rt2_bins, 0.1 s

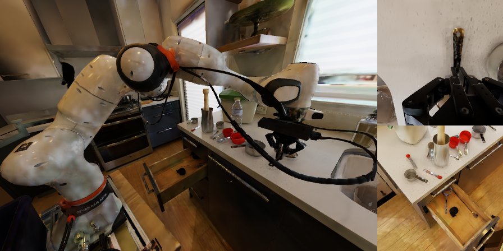R 576 -478 31, -4 -2 -100, 28 96 -3, 10. Camera 48 -487 379, 65 64 -40, 67 -73 -9

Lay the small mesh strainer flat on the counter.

0 128 128 128 128 128 128 255
